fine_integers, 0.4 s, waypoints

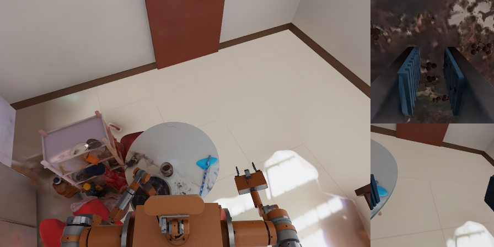R 391 -382 258, 94 2 -35, 13 -95 29, 88. L 326 226 30, -14 -8 -99, -69 -70 16, 19. Camera -81 -42 1470, 55 1 -83, -3 -100 -2
39108,-38218,25769,24223,4091,16830,8800,32554,22643,3041,27834,-11452,-1505,1910

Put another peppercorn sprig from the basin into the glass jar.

39108,-38218,25769,24223,4091,16830,8800,32510,22565,2481,27849,-11459,-1521,1866
